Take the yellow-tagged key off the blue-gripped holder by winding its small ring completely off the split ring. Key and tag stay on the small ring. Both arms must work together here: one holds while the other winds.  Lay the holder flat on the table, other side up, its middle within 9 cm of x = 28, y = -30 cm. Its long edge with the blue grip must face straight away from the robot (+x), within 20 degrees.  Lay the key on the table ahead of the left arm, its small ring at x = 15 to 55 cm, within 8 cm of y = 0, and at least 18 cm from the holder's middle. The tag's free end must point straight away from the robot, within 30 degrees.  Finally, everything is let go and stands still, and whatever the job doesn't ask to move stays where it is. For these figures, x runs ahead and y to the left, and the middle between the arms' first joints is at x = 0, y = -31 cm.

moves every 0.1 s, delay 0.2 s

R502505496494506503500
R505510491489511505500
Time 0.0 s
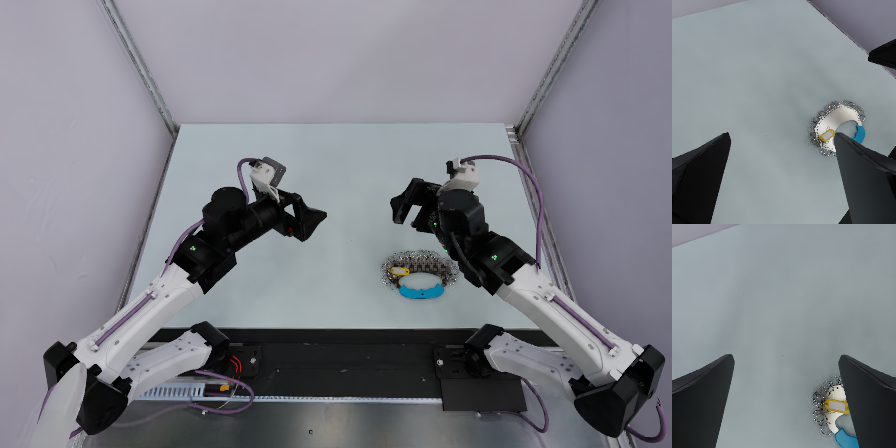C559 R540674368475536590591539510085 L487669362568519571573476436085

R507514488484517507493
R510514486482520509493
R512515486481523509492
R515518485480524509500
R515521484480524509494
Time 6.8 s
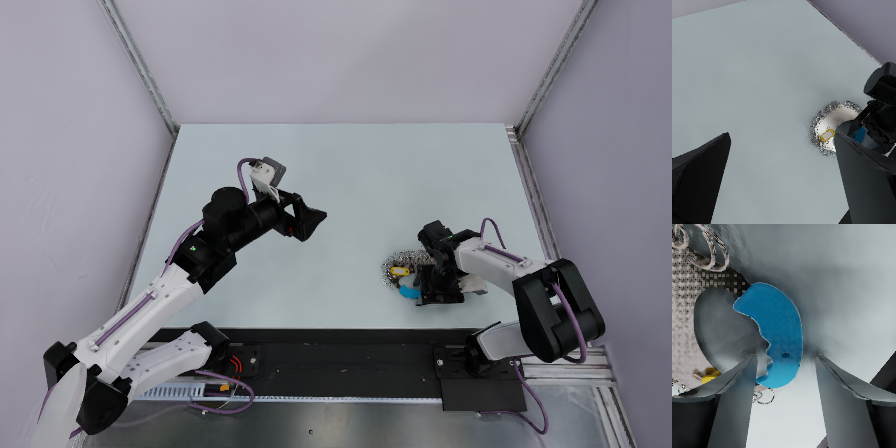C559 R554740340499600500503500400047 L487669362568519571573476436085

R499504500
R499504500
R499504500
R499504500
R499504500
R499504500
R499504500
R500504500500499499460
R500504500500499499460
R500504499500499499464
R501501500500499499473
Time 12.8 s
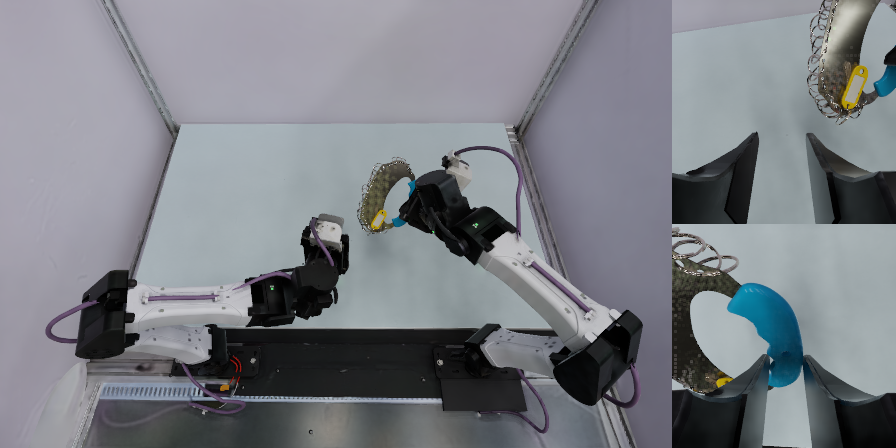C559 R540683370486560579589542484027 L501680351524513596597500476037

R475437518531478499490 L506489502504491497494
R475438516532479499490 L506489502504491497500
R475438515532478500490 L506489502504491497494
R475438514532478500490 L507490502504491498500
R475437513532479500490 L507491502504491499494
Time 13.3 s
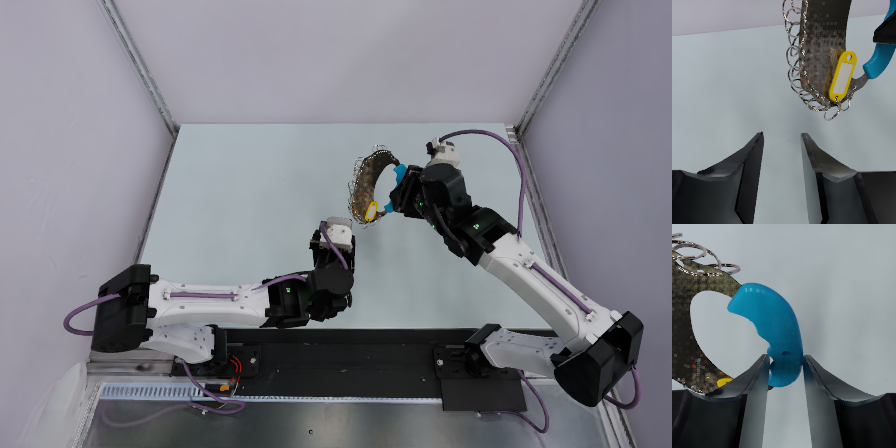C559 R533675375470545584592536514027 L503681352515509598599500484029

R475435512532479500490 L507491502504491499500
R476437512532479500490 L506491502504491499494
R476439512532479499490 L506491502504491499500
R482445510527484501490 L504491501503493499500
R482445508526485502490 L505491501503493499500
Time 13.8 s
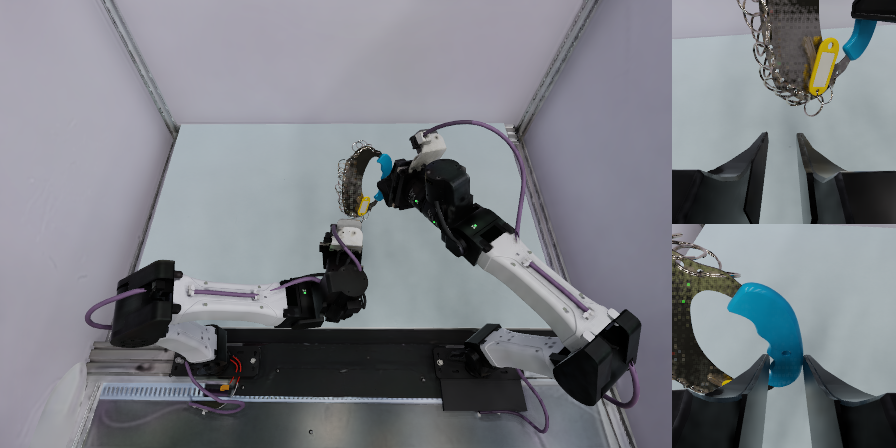C559 R525667377451531582587526542027 L506681353507506600600502493021

R484444507526486503490 L504491501503494499500
R485442507526487503490 L505491501502494499500
R489444506524490504490 L505493500502496500500
R490444505523491504490 L504492499502496499494
R491442505522492505490 L504493499502496500494
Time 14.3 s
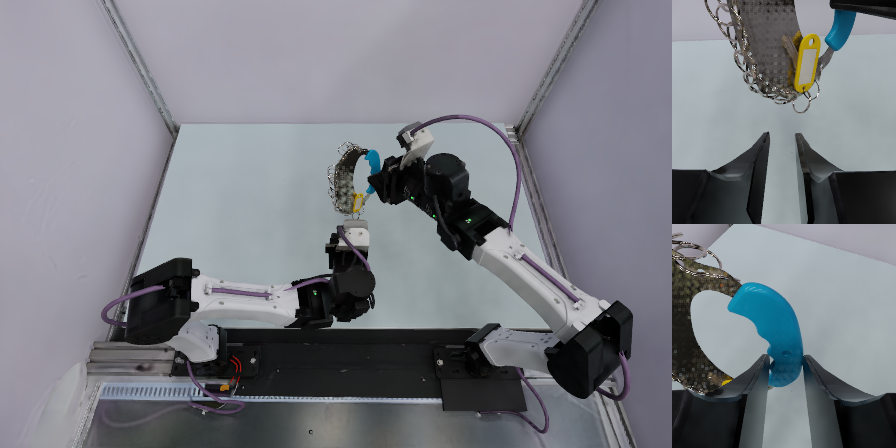C559 R519665378439524576580515559027 L507682354501503600600502499020

R491441505523492505490 L504495499501496500495
R491440506523492506490 L505495500501496501500
R491438505523491506490 L505494500501496500500
R492438505523492506490 L504494499501497500500
R495439504521494507490 L503495499
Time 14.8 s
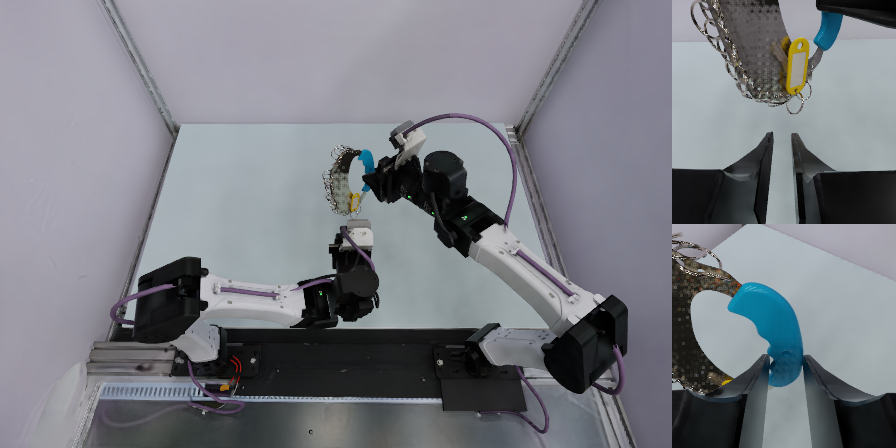C559 R516664379434521572574509566027 L508681354497502600600502503014

R497442503520496507490 L503494499
R498444502518498508490 L503494499
R499445503517498508490 L503495499
R499446503517499508490 L503496499
R500449502516499508490 L502497498
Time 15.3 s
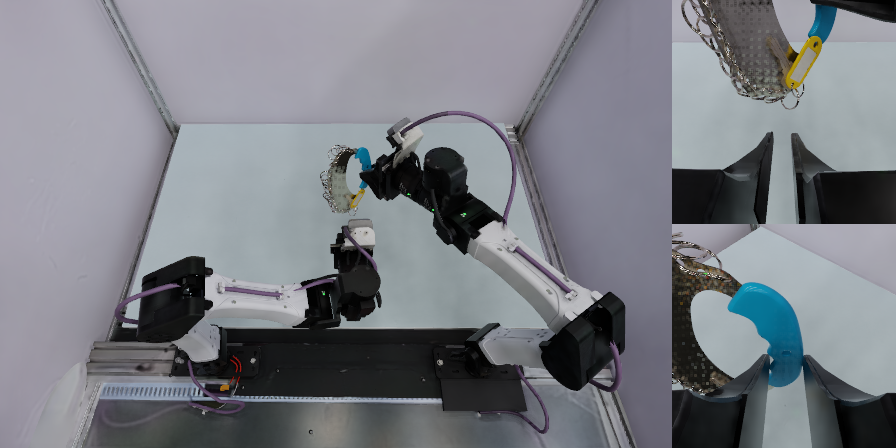C559 R515662379430519569571506570027 L508681354495501600600502505014

R500461501513499506490
R501476499508500504490
R501486499505500503490
R502492498503500502490
R501496499
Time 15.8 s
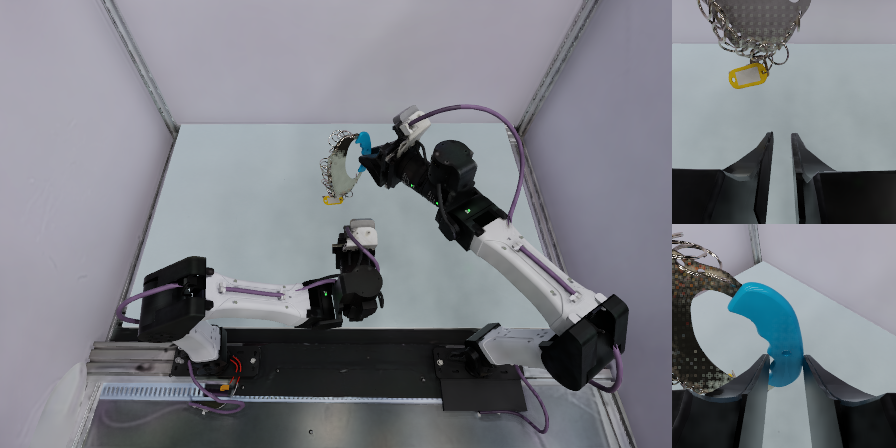C559 R514650381428506570570501572027 L509680354495501600600502505014

hold
R500505500
R500507501
R500507501
R500506500
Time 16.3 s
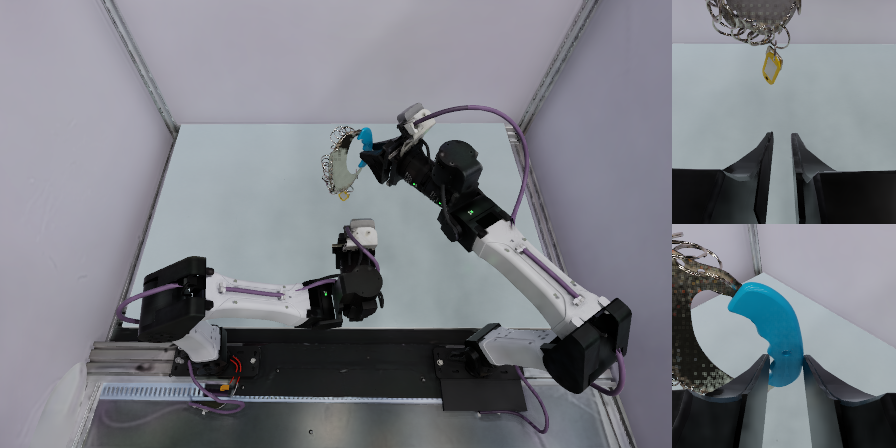C559 R515647380428501570570500572027 L509680354495501600600502505014

R500506500
R500506500
R500506500
R500506500
R500506501
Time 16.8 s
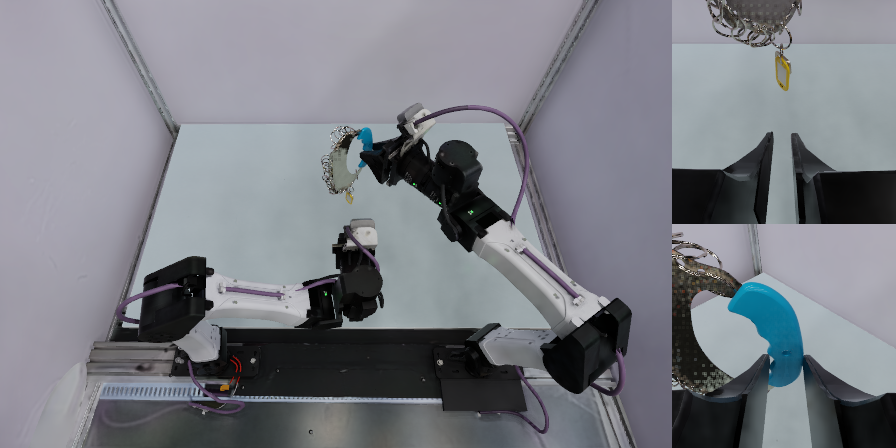C559 R515647380428501570570500572027 L509680354495501600600502505014

R500506501
R500506500
R500505501
R500505501
R500504501
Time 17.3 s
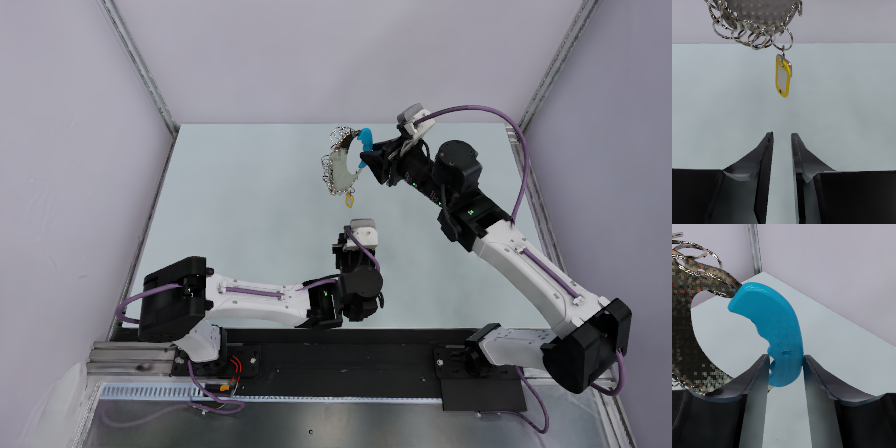C559 R515647380428502570570500572027 L509680354495501600600502505014

R500503500
hold
hold
hold
hold
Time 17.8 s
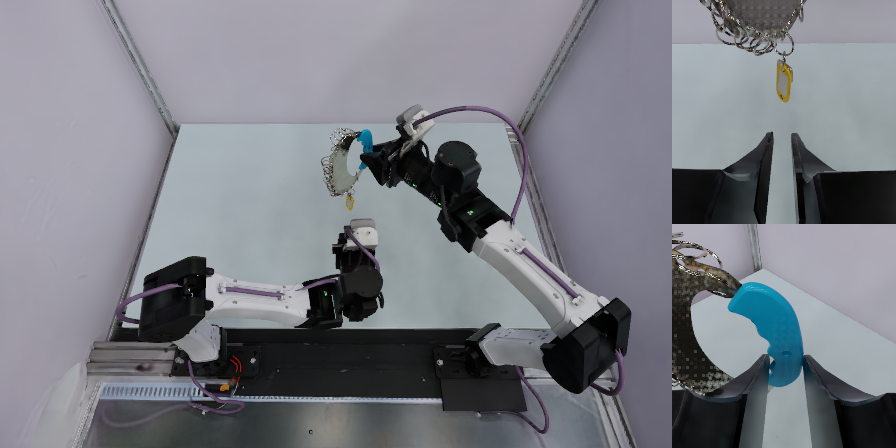C559 R515648380428503570570500572027 L509680354495501600600502505014

hold
L500498508500502500500
L499496516500503500500
L499495515500503500500
L497494518500504499500
L498492518501504498500
L498491518501504498500
L496490514501503498500
L497490511501503497500
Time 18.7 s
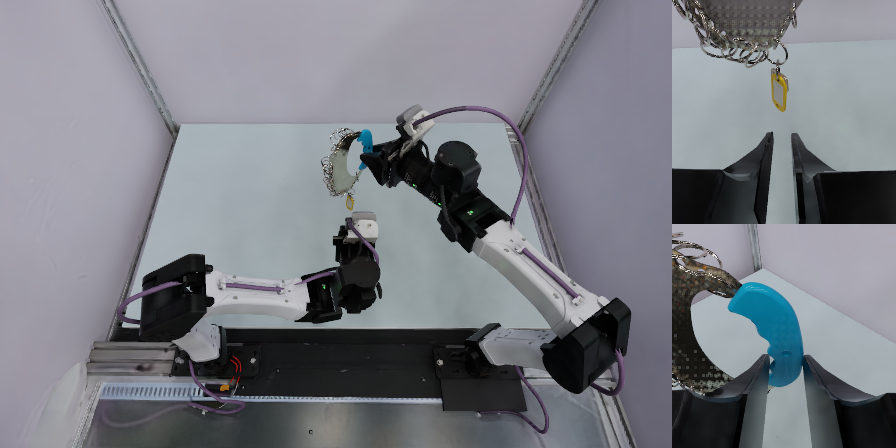C559 R515649380428503570570500572027 L509680359498502600600505502014

L497490510501503497500
L496489511501503497500
L495489513501502497500
L495488512501502497500
L496489510501502497500
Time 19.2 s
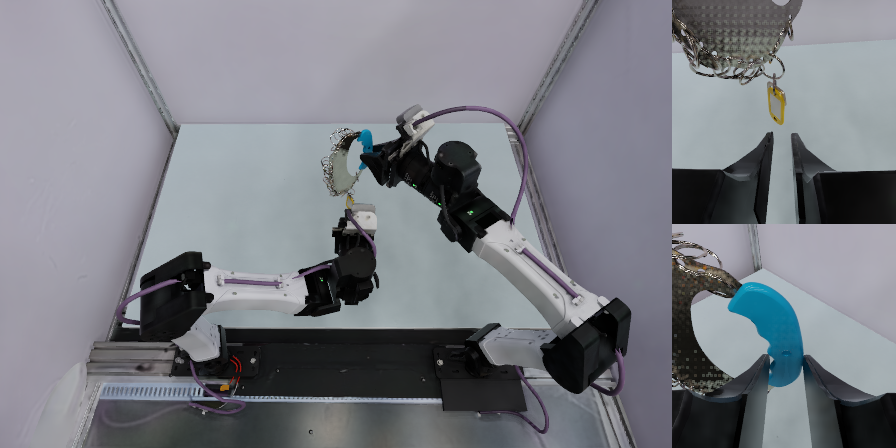C559 R515649380428503570570500572027 L509680362501502600600505498014

L496489507501502497500
L496490505501501497500
L496490504
L495490504
L495490504
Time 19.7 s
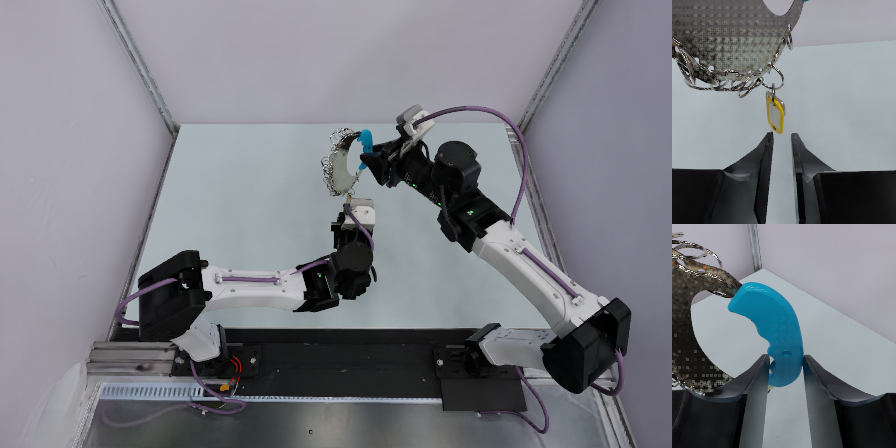C559 R515649380428503570570500572027 L510679364504502600600504496014

L494491504
L495491503
L497493501
L499497500
hold
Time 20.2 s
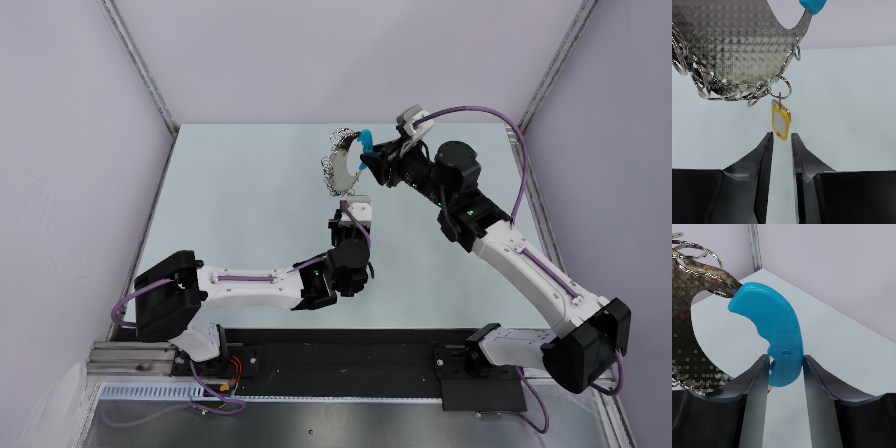C559 R515649380428503570570500572027 L508677365503502600600502497014

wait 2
L501500504
L501499507
L501499509
L501499510
L502501509
L503503506
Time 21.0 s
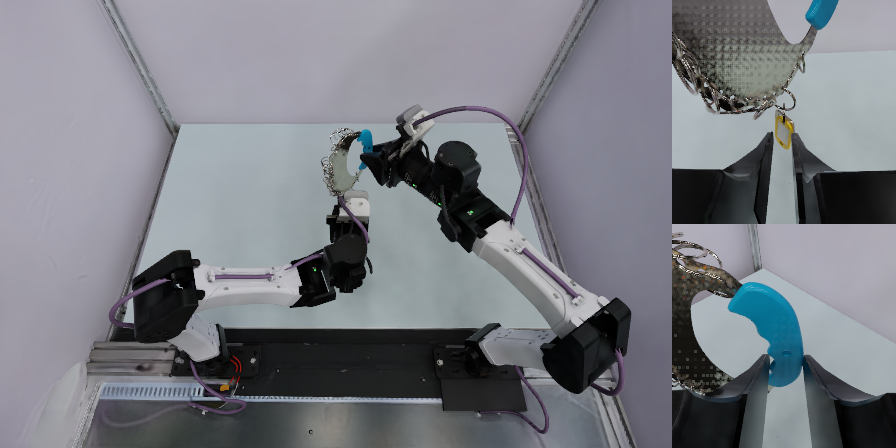C559 R515649380428503570570500572027 L508676367503501600600501497014

L503504506
L504505506
L504506505
L504506504
L504508502
